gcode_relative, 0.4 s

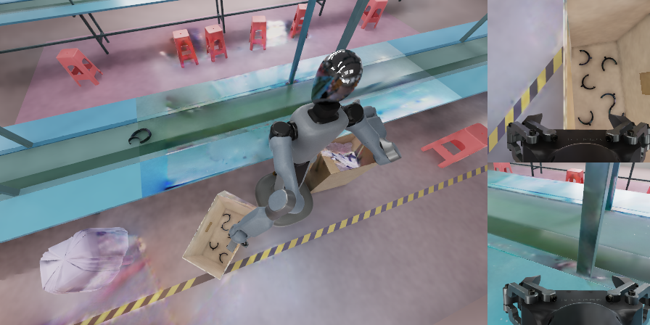R 309 -450 125, 78 30 -56, 38 -92 3, 103. L -375 573 -87, -6 6 -100, 79 62 -1, 99. Camera -431 550 1150, 44 -15 -89, -33 -95 0

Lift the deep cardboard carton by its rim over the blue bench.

T2 G91 G1 X3.9 Y-24.0 Z-74.0 A-0.1 B-0.2 C0.4 S87.9
